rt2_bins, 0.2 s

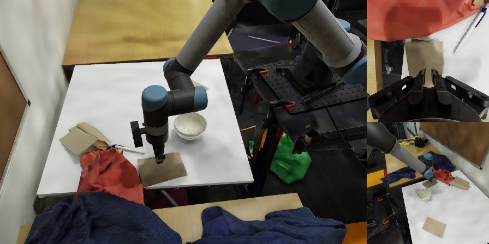R 655 120 62, 1 0 -100, -3 -100 0, 15. Camera 758 761 912, -20 -66 -72, -96 29 0

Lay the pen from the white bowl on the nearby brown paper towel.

0 133 121 128 128 126 117 206
